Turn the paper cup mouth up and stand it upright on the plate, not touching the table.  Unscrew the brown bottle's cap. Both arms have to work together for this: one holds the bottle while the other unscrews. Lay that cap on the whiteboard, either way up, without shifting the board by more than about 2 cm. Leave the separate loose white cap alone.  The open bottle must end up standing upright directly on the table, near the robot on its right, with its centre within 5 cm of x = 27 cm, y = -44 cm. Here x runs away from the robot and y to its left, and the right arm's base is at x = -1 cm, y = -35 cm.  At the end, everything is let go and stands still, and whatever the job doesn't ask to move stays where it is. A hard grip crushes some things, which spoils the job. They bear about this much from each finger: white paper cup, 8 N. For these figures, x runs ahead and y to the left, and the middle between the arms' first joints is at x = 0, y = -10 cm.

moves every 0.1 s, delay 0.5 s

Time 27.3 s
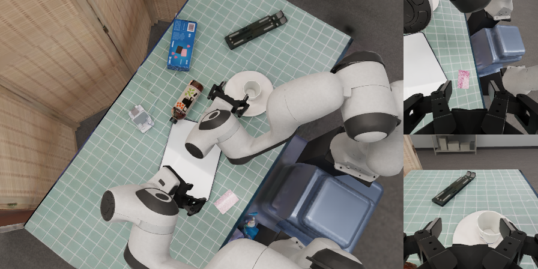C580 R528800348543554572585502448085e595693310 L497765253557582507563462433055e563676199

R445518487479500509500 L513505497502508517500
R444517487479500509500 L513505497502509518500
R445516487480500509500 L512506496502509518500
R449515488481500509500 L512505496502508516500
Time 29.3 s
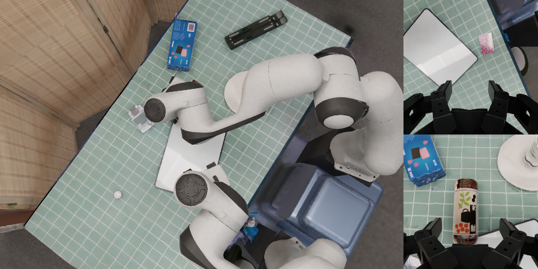C580 R485806339520592534585501447085e585707319 L499765254504600499548497412055e589676183

R492505495495499502500 L507505497
R493505497496499501500 L505503498
R495503499497500500500 L503501499
R497502499
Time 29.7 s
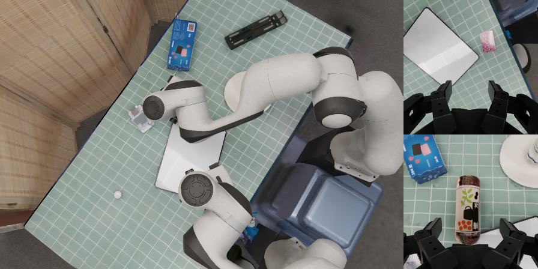C580 R483807339520592533585501447085e584708320 L499766254502600499547499412055e591676182

hold
hold
hold
R502498500
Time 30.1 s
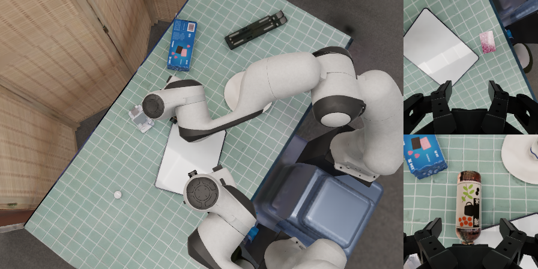C580 R482808338518594529585500447085e584709321 L501767253500600500546500411055e593677180

R502499500
R502499501
R502499501
R502499501
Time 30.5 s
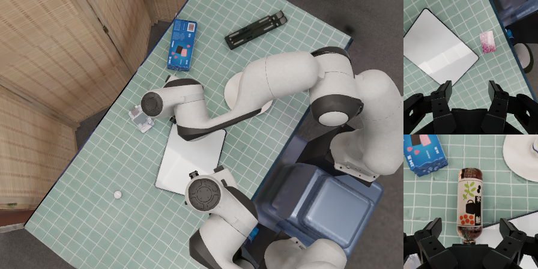C580 R481809338518594528585500447085e583710321 L501767253500600501546501411055e593677180

R502499501
R502499500
R501499500
hold
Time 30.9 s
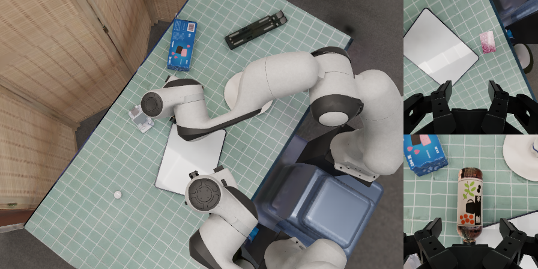C580 R481808338518594528585500447085e583710321 L501767253500600501547501412055e593677180

L498499501
L498499501
hold
hold
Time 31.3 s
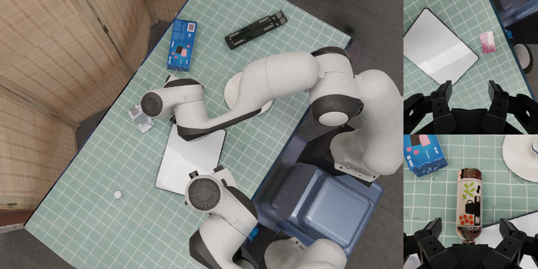C580 R481809338518594528585499447085e583710321 L501767253500600500547500412055e593677180

hold
hold
hold
hold
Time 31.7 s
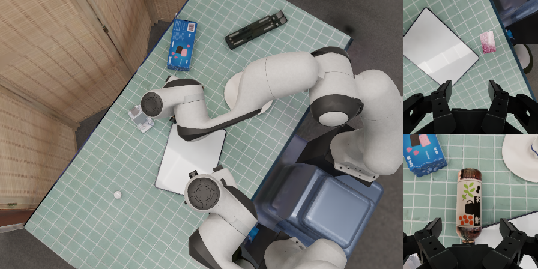C580 R481808338519594528585499447085e583710321 L501767253500600500547500412055e593677180

R503506504
R505513507
R508526512
R510539514500501501500
R507537511
R506538511
R505536510
R502526507501500503500
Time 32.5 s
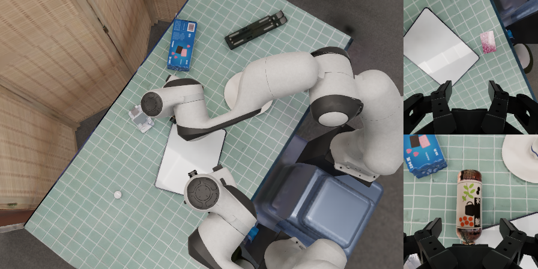C580 R482809339519594529585499447085e583710321 L501767253500600500547500412055e592677180

R501525507501500503500
R500524506501500503500
R500520505501500503500
R500521505501500503500
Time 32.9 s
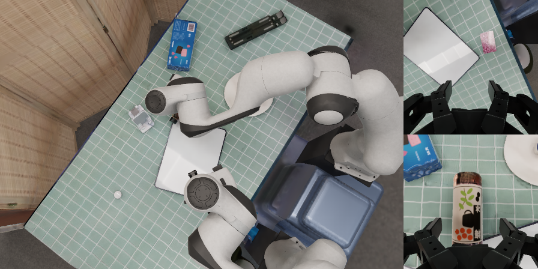C580 R485819343521594528584497446085e582712323 L500767253500600500547500412055e592677180

R500520505501500503500
R499519504501500504500
R499518504501500504500
R499514502501500503500
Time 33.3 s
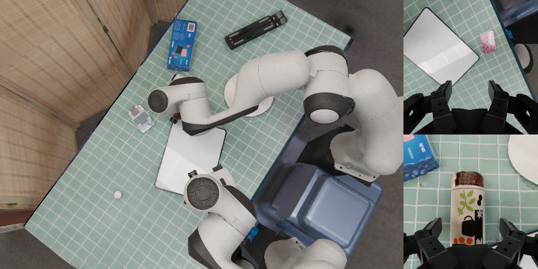C580 R486824345521594528584497446085e581714324 L500767253500600500547500412055e592677180

R499514502500500503500
R499514502500500503500
R499515503500500503500
R499515503501500503500
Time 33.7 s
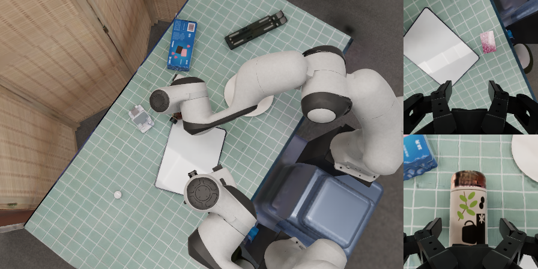C580 R486828346521594528584497446085e580715325 L500767253500600500547500412055e592677180

R498512502501500503500
R498510501501500503500
R497508501500500504500
R497507501501500504500
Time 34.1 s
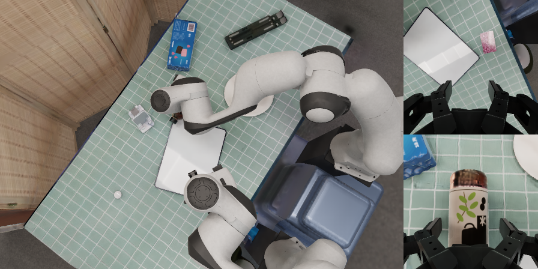C580 R486830346521594528584497446085e580716325 L500767253500600500547500412055e592677180

R497507501501500503500
R500507500
R501505500
R501503500
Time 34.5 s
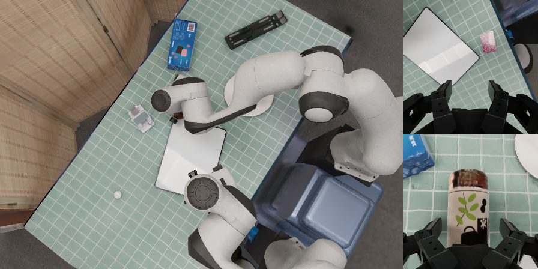C580 R487832347521594528584497446085e580717325 L500767253500600500547500412055e592677180

hold
hold
R499498499
R499498498
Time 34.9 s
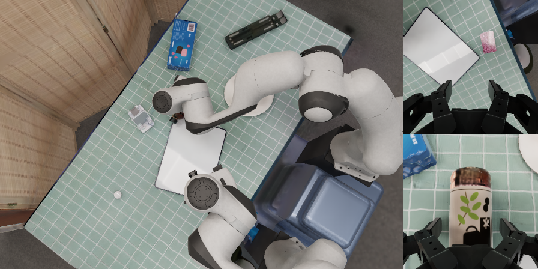C580 R486834347519594529584500446085e580717326 L500767253500600500547500412055e592677180

R499498498
R500498499
hold
hold
